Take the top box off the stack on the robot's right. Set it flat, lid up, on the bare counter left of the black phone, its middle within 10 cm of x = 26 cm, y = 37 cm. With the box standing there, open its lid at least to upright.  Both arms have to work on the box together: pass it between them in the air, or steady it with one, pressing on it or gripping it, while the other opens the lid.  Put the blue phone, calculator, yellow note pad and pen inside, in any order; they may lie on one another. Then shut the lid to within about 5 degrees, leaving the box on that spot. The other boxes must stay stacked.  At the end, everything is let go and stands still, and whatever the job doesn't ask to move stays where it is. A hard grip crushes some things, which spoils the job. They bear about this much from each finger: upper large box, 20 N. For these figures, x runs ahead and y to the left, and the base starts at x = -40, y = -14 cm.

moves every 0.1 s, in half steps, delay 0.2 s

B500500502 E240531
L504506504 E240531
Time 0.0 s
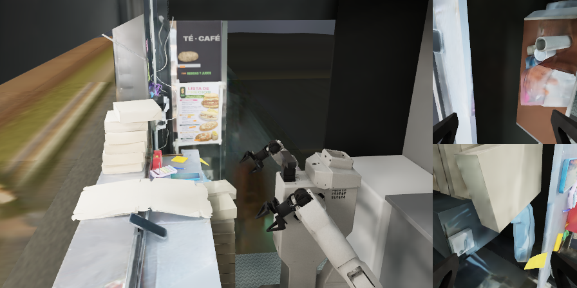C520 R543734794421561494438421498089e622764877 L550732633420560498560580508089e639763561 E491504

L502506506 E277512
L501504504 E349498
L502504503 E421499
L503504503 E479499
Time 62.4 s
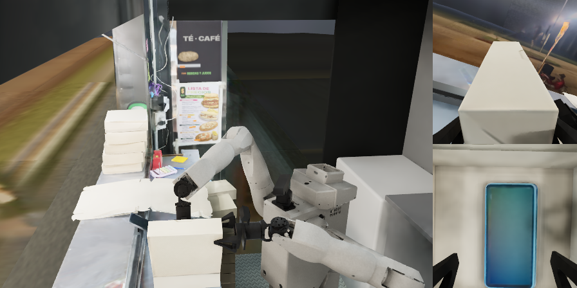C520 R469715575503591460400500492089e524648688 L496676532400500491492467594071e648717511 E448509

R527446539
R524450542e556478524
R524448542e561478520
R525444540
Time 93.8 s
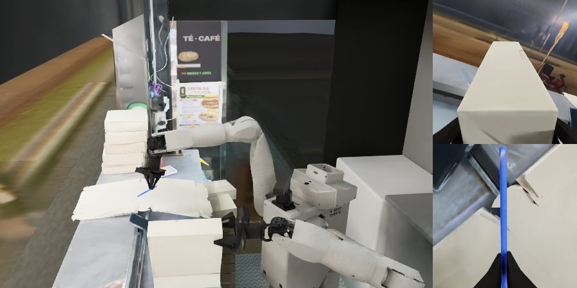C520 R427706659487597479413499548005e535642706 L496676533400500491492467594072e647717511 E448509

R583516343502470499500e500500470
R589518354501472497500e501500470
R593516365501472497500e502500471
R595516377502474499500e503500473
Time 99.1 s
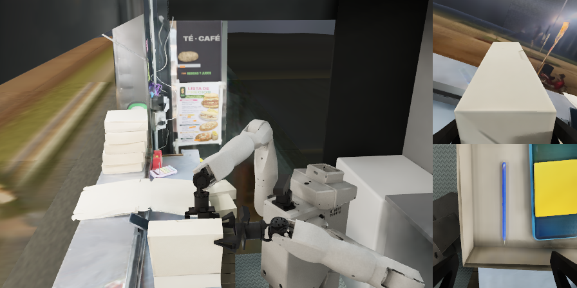C520 R486714588501597477400499492088e545641688 L496676533400500491492467594072e647717511 E448509

hold
R495498504e500500504
R481488513497502503500e500498513
R462472531494506507500e503496526
R442454549493510509500e508494540
R428434570490512514500e511492553
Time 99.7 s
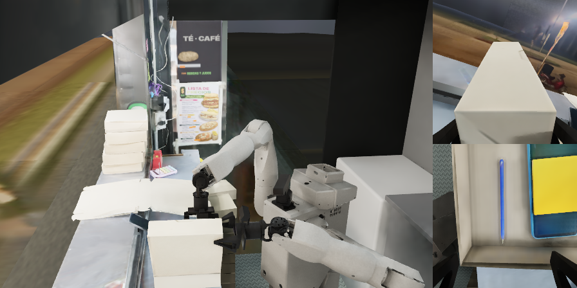C520 R482714590499597477400498494088e545641690 L496676533400500491492467594072e647717511 E448509

R419424586489514517500e513492563
R410412604487518518500e516494573
R403406624485520518500e517496581
R402406643486520520500e520500589
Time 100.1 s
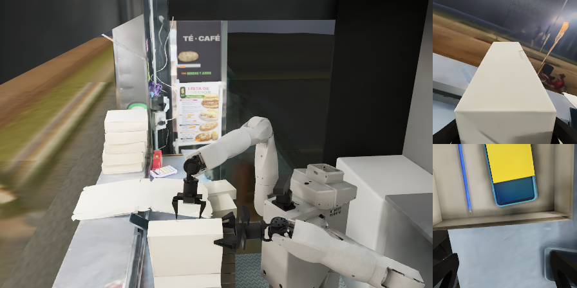C520 R466701607487595473401488506088e547640701 L496676533400500491492467594072e647717511 E448509

R407406663486522520500e523504596
R412410682485524518500e525508602
R418418699484526519500e526514605
R425430711485526516500e527520607
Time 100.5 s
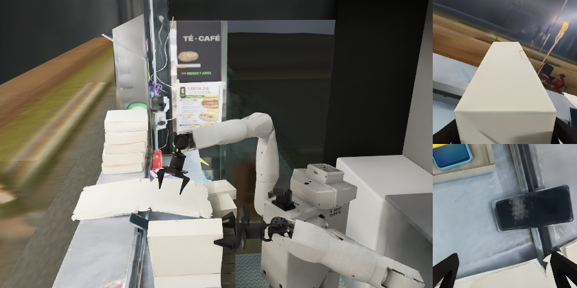C520 R445684640470590469406476524088e551640718 L496676533400500491492467594072e647717511 E448509

R437444722487526516500e527526607
R448460726486526514500e527532607
R460478730485526512500e529538607
R470498729486526509500e526544604
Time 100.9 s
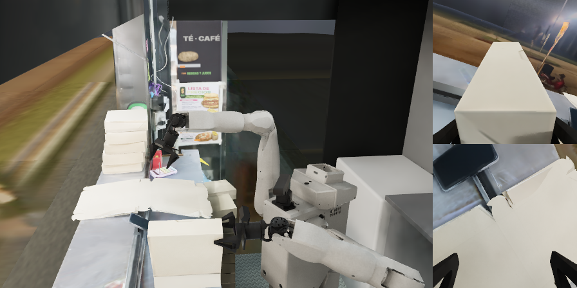C520 R431674685454584470416470544088e556645738 L496676533400500491492467594072e647717511 E448509

R478516723488524507500e524548600
R488532714489522504500e520552595
R494550703490520502500e518554587
R501562685489518500500e517556581
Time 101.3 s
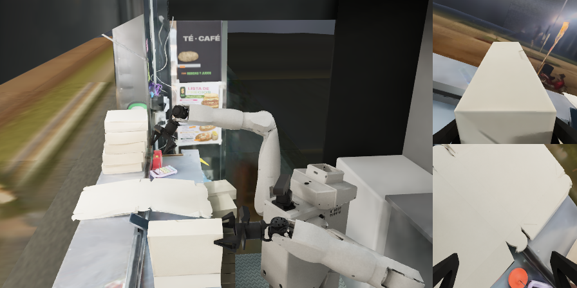C520 R425677732445580474427470562088e561653757 L496676533400500491492467594072e647717510 E448509

R505572669491516499500e515556575
R508576648491514499500e512554568
R511578628493512498500e512552560
R511578611493510498500e509550552
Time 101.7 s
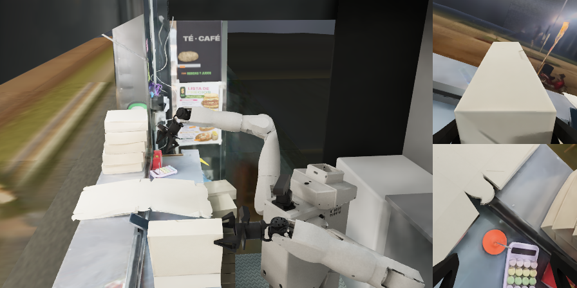C520 R426692768443579478436475573088e564663771 L496676532400500491492467594072e647717510 E448509

R511572592495508498500e506544545
R509564576495508498500e503538537
R508552555495506498500e500532530
R506536538e499524522
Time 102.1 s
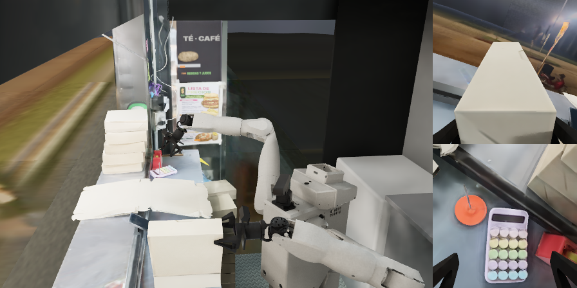C520 R429707789444580480441479578088e565671780 L496676532400500491492467594072e647717510 E448509

R501520521e499514513
R498506507e498506505
hold
hold
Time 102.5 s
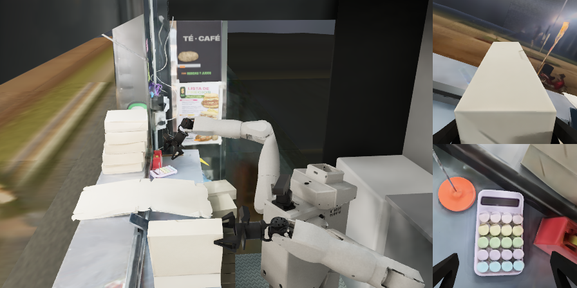C520 R430713794444580479442481579088e566674783 L496676532400500491492467594072e647717510 E448509

hold
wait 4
R498530501499502498500
R496560501
R497580497
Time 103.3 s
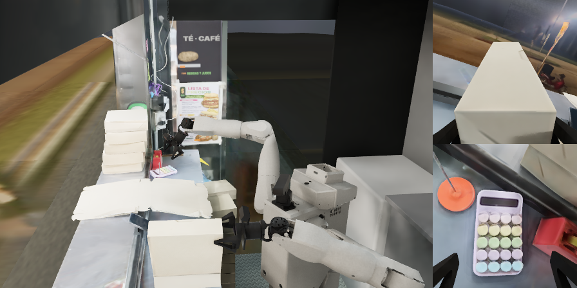C520 R429712795443580480443479580088e566675784 L496676532400500491492467594072e647717510 E448509

R497586493
R499572492499500498500
R500556494
R500546494
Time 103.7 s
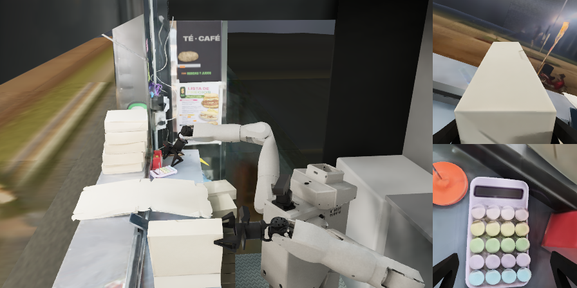C520 R428728796444581481444480580088e565679787 L496676532400500491492467594072e647717510 E448509

R500530496
R500522496
R500520496
R499514498
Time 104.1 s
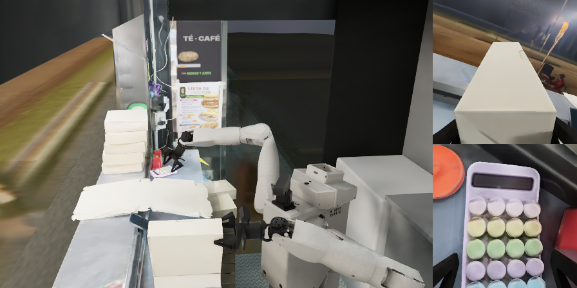C520 R428734795444581481444480580088e565681789 L496676532400500491492467594072e647717510 E448509

R496508501
R494504507
R493506509
R495504508
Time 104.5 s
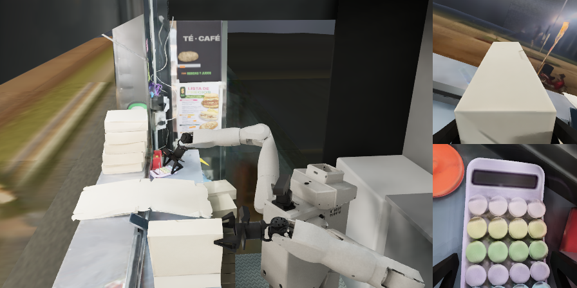C520 R428735795444580481444480580088e565682789 L496676532400500491492467594072e647717510 E448509

R498508505489500493500
R499514503480500486500
R497518503479502484500
R497522499479502484500
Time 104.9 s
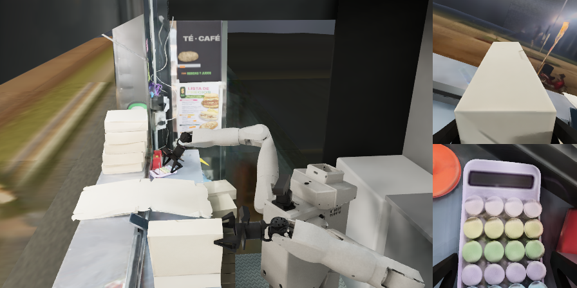C520 R427735797447581475442487581088e562683790 L496676532400500491492467594072e647717510 E448509

R499514498488500490500
R499508503
R500504500
hold
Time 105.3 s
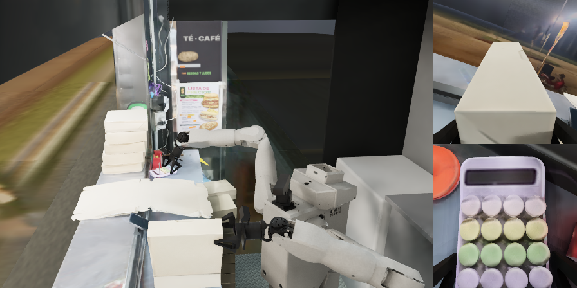C520 R426738796452582467442499581088e558685791 L496676532400500491492467594072e647717510 E448509

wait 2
R503502501500502500494
R503500501500500500494
R500498500500500500488
R500500500500500500488
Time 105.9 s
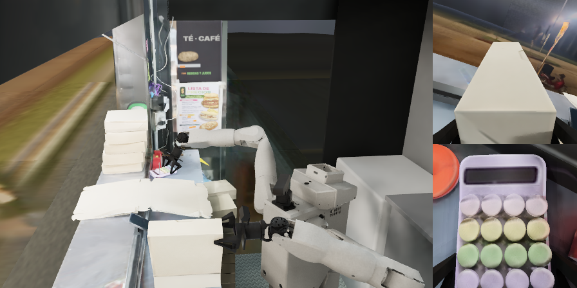C520 R427738796453582467442499581086e558685791 L496676532400500491492467594072e647717510 E448509

R500502500500500500494
R500500500500500500494
R500500500500500500494
R500500500500500500504
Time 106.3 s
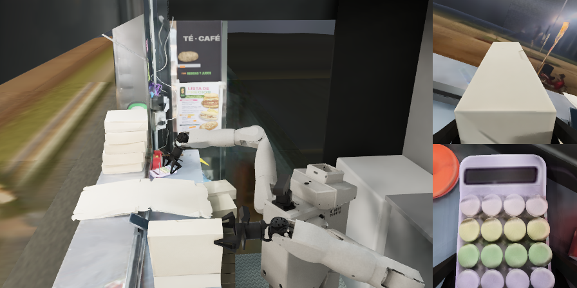C520 R427738796453582467442499581086e558684790 L496676532400500491492467594072e647717510 E448509

R507458495
R512416491
R526390484
R536388482
R549398476
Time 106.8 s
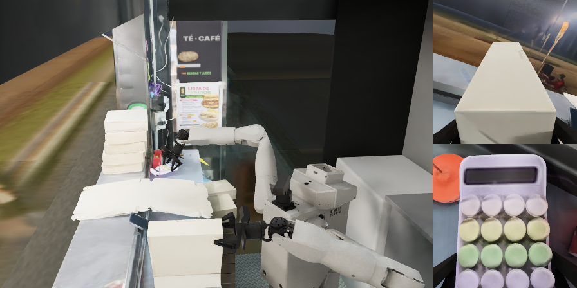C520 R429727794454582467441500581086e560680788 L496676532400500491492467594072e647717510 E448509

R549402471
R551402466
R550402467
R550400469
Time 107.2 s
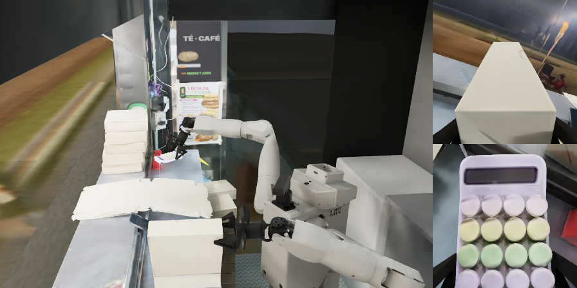C520 R438709789454583468442500581086e568672781 L496676532400500491492467594072e647717511 E448509

R550400469
R530438483e525468463
R509474497e509482479
hold
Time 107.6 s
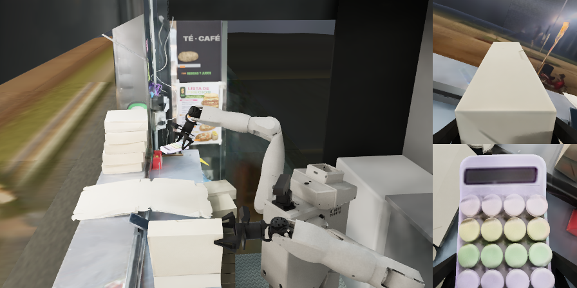C520 R448691782453582467442500581086e575666775 L496676532400500491492467594072e647717511 E448509

R496508501
R497504499
hold
hold
